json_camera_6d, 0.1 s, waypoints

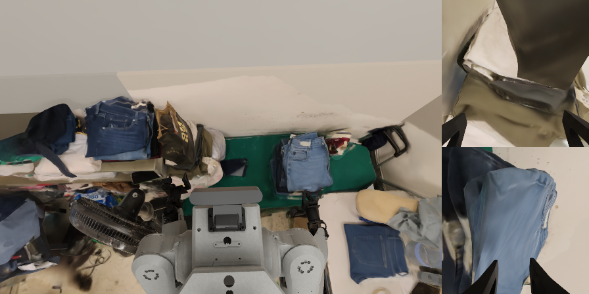R 440 243 1291, -13 -83 55, -5 -54 -84, 29. L -223 154 1279, 0 -73 69, 94 -24 -24, 89. Camera 1490, -2 -34 -94
{"right": {"position": [0.440, 0.243, 1.291], "rotation": [-0.990, 0.141, -0.028, -0.054, -0.544, -0.838], "gripper": 0.029}, "left": {"position": [-0.223, 0.154, 1.279], "rotation": [-0.340, -0.645, -0.685, 0.941, -0.236, -0.244], "gripper": 0.089}}

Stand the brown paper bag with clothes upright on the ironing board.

{"right": {"position": [0.419, 0.236, 1.241], "rotation": [-0.981, 0.186, -0.046, -0.084, -0.634, -0.769], "gripper": 0.034}, "left": {"position": [-0.223, 0.153, 1.277], "rotation": [-0.340, -0.645, -0.685, 0.941, -0.236, -0.244], "gripper": 0.089}}
